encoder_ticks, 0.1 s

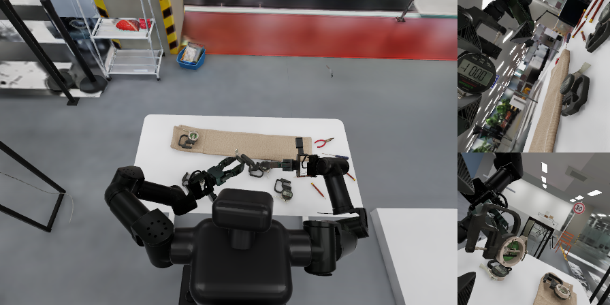R joints -24 -38 13 -91 -69 69 51, 420 -87 214, 6 99 -12, 47 -14 -87, 96. L joints -75 47 -131 -110 -94 46 -10, 454 -13 185, 64 -76 -12, 65 61 -45, 56. Camera -153 37 1304, 50 0 -86, 2 -100 1
1773,1615,2201,1018,1266,2838,2626,96,1190,2579,563,791,978,2575,1933,56

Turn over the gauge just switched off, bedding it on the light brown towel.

1773,1627,2192,1034,1249,2853,2618,96,1189,2572,572,829,932,2573,1954,14
